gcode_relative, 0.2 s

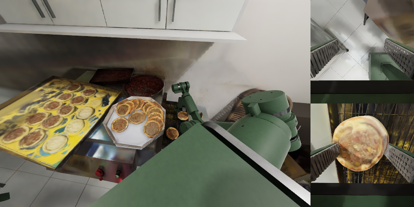R 451 -610 7, -6 -6 -100, 65 75 -8, 85. L 446 430 268, 30 -2 -95, -1 -100 2, 85. Base. Head -36 45. Camera 99 -35 792, 57 -42 -71, -59 -81 0

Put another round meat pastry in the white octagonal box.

T1 G91 G1 X-0.7 Y-0.1 Z4.4 A2.3 B-2.2 C0.0 S85.2
